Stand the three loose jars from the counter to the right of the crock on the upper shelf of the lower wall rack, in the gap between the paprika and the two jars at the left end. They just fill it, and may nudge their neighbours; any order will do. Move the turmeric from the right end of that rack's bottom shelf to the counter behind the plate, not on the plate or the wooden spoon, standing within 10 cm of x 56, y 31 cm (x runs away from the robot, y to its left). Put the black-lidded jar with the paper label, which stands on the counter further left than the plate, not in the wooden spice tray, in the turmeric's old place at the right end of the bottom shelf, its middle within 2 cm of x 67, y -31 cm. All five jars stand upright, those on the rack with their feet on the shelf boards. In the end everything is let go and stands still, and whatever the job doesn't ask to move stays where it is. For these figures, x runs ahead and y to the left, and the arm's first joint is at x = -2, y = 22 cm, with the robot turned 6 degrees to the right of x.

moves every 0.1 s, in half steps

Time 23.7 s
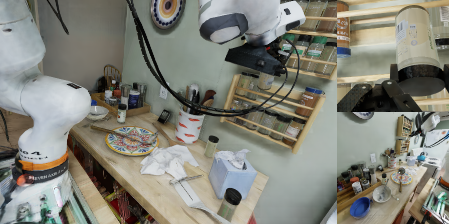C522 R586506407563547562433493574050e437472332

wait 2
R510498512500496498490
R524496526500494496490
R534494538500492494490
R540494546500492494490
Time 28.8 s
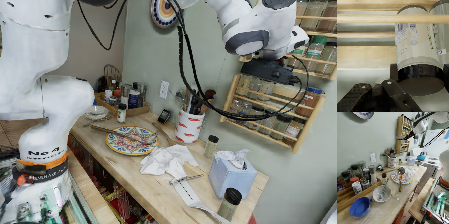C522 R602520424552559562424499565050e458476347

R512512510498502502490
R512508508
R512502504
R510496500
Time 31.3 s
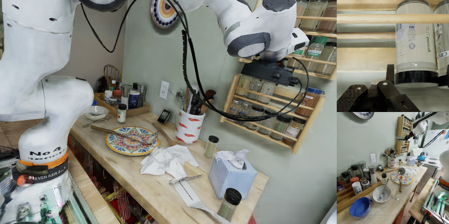C522 R604521425552560561424500565056e460477347

R496504498
R496504498
R496504498
R498504498
R480492476
R460482456
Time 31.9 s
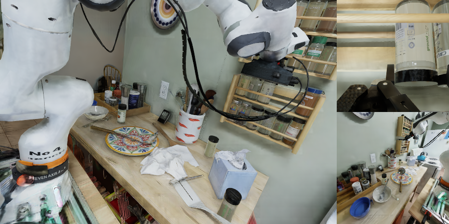C522 R603520425552559561424499565056e459476346

R464484458
R454500450
R446516450492498502500
R432540452490498502500
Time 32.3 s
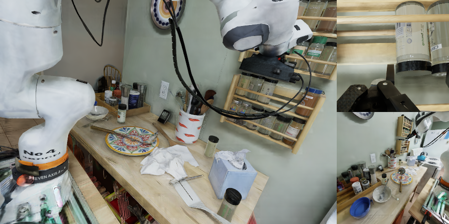C522 R597516417553558562424498566056e452474343

R426558450488500504500
R442560464490500504500
R450576482490500506500
R456586498490500506500
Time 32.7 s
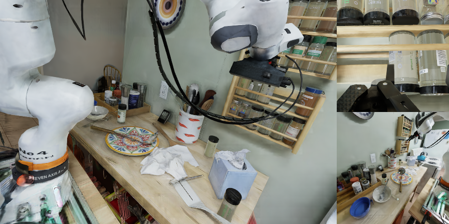C522 R588523412551562560425498566056e444471341

R454596508490502506500
R466576506492502504500
R466578506490502504500
R466582506490502504500
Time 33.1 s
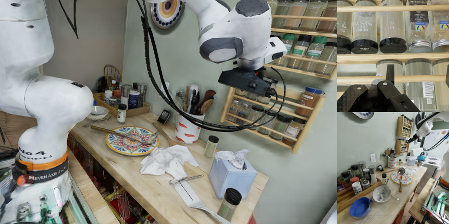C522 R583534415549565558425498566056e443471342

R462592508490504506500
R472576506492504504500
R470578506490504506500
R468582508490504506500
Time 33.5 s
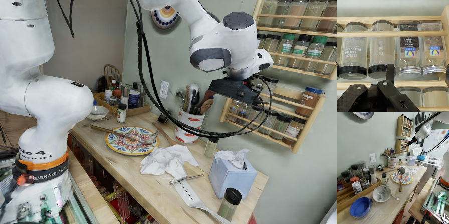C522 R577544417547569555425499566056e443471343

R464592512490506508500
R472576508492506506500
R472578512492506506500
R470580512492506506500
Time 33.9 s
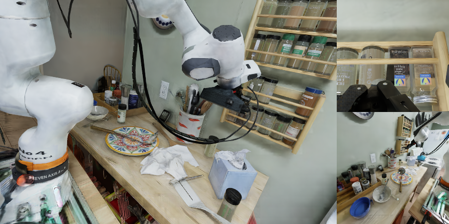C522 R572555419546572552425499567056e443470346

R466590514492506506500
R476574508494506506500
R474578508492506506500
R474580506490504506500
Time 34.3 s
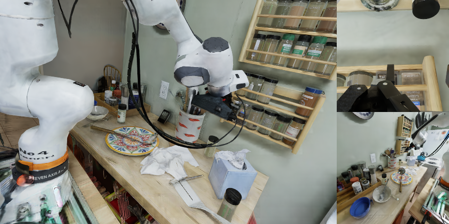C522 R567565422544575549427498568056e444470350

R470590508490504506500
R468592508488504504500
R470584506488504504500
R474572504490504502500
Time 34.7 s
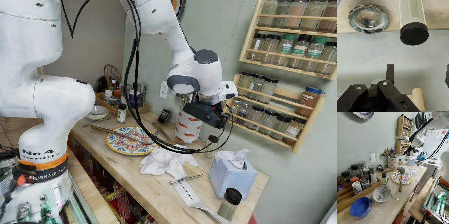C522 R561577424541579546428498569056e447471354

R482558500492502502500
R488548496494502500500
R490538494494504500500
R492532496
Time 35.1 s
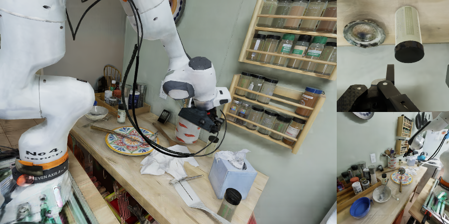C522 R559584425541581543428499569056e450471356

R494528496
R494526498498504502500
R496524498
R496524498
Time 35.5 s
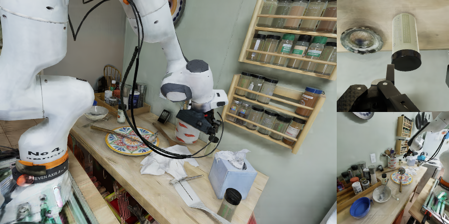C522 R557587426540582542428500570056e451472357

R498520496
R500516496
R502512496
R504508496
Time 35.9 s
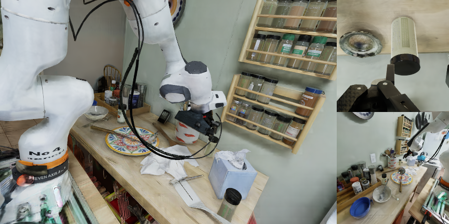C522 R556588426540582541428500570056e452472357

R504508496
R504506496
R504506498
R502504498
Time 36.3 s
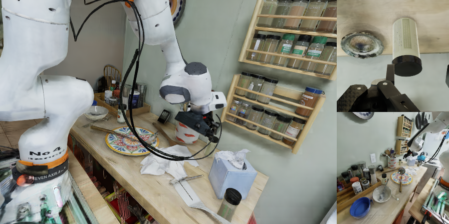C522 R557589425540582541429500570056e452472357

hold
hold
hold
hold
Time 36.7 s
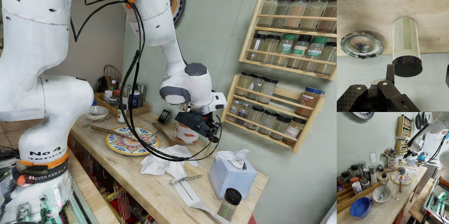C522 R557589425540581542429499570056e453473356

hold
hold
R510508508498500500511
R518518514498500500511
R528526526498500500509
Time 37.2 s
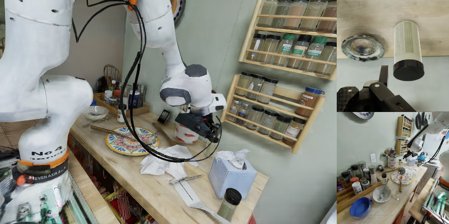C522 R558591425540582540429501570068e455473358

R538528536
R546532542
R550534542
R544524534
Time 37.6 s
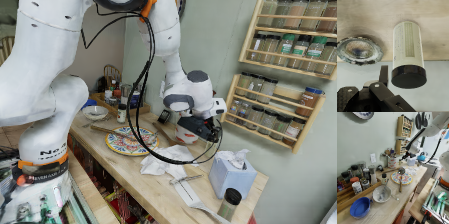C522 R561597430540583539429501570068e462477361

R544522530
R544516528
R544512528
R538504524
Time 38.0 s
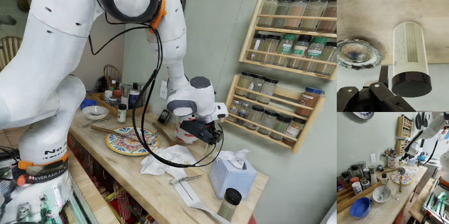C522 R564602433539583540429501570068e467480363

R534500522
R532498520
R532498518
R532498518
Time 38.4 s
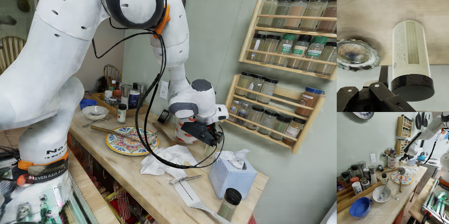C522 R566604435539583540429500570068e470482364

R532498518
R532496518
R530492516
R526488512
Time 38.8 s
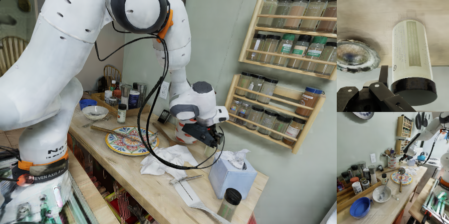C522 R567606437539583540428500570068e472484365

R524484508
R522482506
R522482506
R520482506
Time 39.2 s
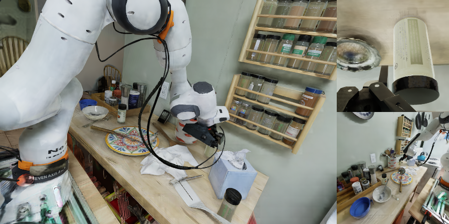C522 R569606437540583540429500570068e472484365

R518486506
R510490504
R504496502
hold
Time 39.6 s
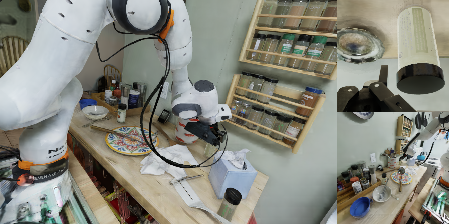C522 R571604437541582540429501570068e473484366

hold
hold
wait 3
R498500500500500502460
R500500500500500500460
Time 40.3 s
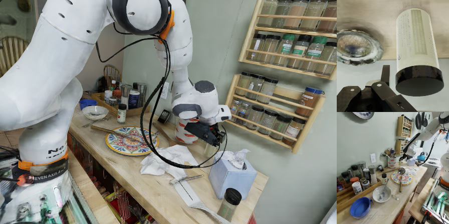C522 R570604438540582541429500570059e473484366

R500498500500500500460
R500498500500500500468
R500500500500500500473
R500500500500500500473
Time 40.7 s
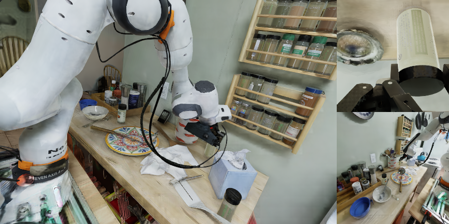C522 R570604438540582541429500570049e472484365

R500500500500500500473
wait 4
R486466482
R472432466
R466390458
R460358452
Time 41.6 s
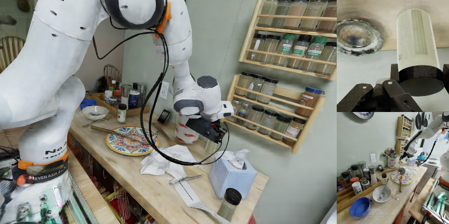C522 R570596436540581543429497571049e468481362

R462342452494500498490
R464340456492498496490
R480350446494498492490
R498360438496498490490
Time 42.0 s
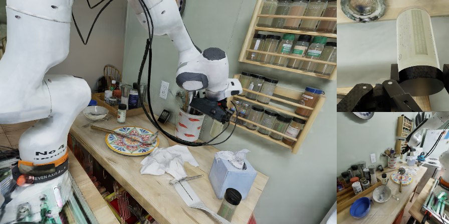C522 R569572432540579545429496571049e449471364

R526370426502496484490
R546378418506496480490
R561382414512494478490
R569386412514494478490
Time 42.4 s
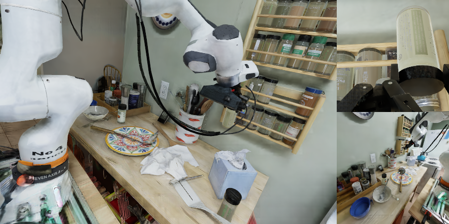C522 R575553421546574549428499570049e437469372

R573386414518494478490
R574384418520494478490
R574384422520494478490
R574384424520494478490
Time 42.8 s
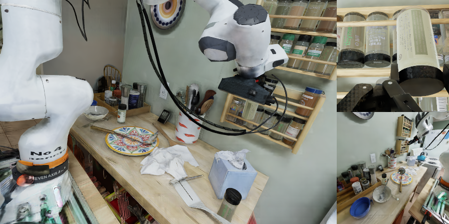C522 R586535408552565556427499569049e438469370

R578384426522492478490
R580384428524492478490
R586384431526492478490
R590384435526492478490
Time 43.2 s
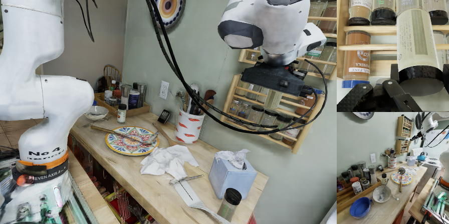C522 R596518397557554562427500568049e442469363

R588406469522492480490
R580430498516492486490
R568454522510492490490
R554470530508494492490
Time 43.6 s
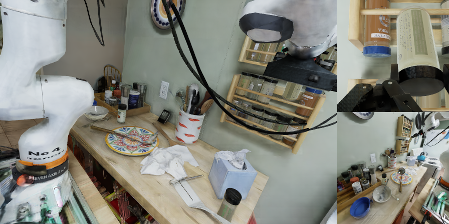C522 R606509394558547567424500565049e450471354

R548478534508498494490
R540484532506500496490
R536486530
R532486526
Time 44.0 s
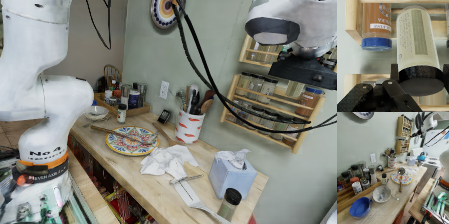C522 R610507398558545568424500565049e454473350

R530486524
R528486520
R528488520
R528488520
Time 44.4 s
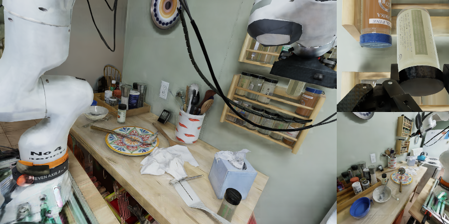C522 R612507400558545568424500565049e457475349

R524490516
R518490512
R516490508
R514490504
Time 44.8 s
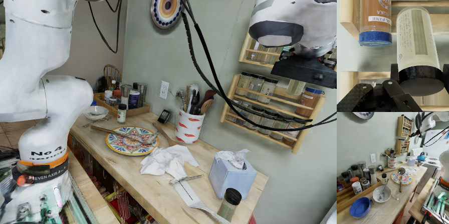C522 R613506401557545568424499564049e458476348

R512490504
R512492506
R508494506
R506496506
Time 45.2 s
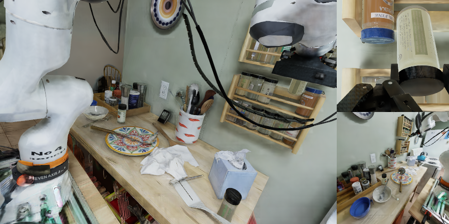C522 R614506402558544568424500565049e459476348

R504498504
R502498500
hold
hold
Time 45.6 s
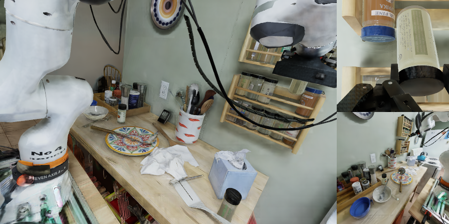C522 R615505402559544568424500565049e460476347

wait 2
R502516506
R508530512496500502490
R512544518494500504490
R516552522492500506490
R518550522490500510490
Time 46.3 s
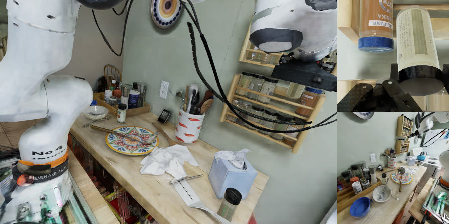C522 R616511404557547567424500565049e462478347

R520544518488502512490
R520534514488502510490
R520528514488502510490
R518524512490500508490
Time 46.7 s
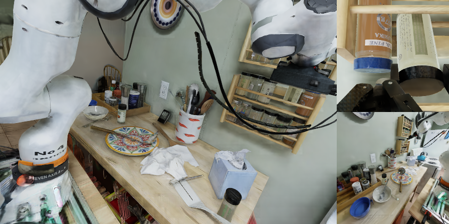C522 R618516407555554564424500565049e467480348

R516522508490500508490
R514518506492500508490
R510516504492500508490
R508514504494498508490
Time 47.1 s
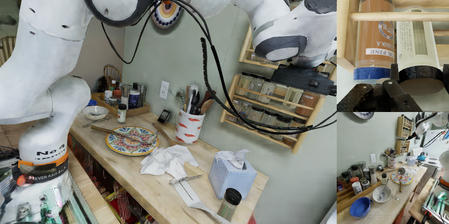C522 R620520409554558561425501566049e470482349

R506514506494498508490
R506512504494498508490
R504508502496498506490
hold
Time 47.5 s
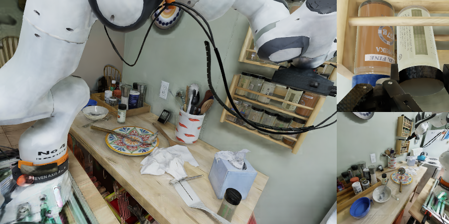C522 R621521410553561560425500566049e471483349

hold
hold
hold
hold
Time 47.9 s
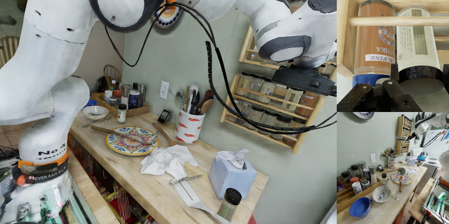C522 R622521410552561560424500565049e472484349

hold
hold
hold
hold
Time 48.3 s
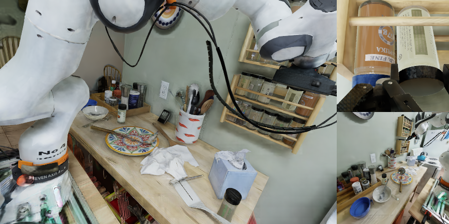C522 R622521410551562560424500565049e472484350

hold
R498500498500500500514
R498500498500500500507
R498500498500500500507
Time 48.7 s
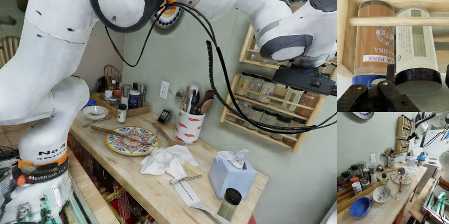C522 R622521410551562560424500565055e472484350

hold
hold
hold
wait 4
R478492478
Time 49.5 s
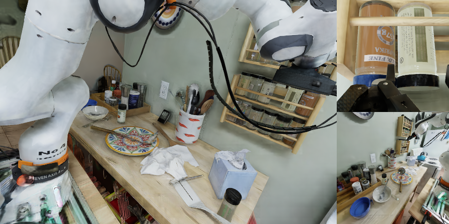C522 R622521409551562560424500565055e471483349

R460484456
R446478446
R428494436
R418512436494498502500
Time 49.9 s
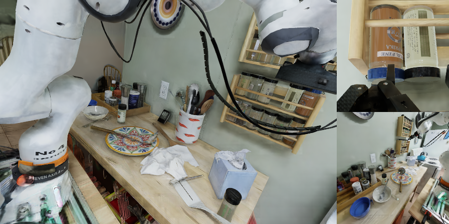C522 R618518401552560561425499566055e466480347

R412530435492498502500
R428532456492500502500
R430546458492500502500
R430556460490500504500
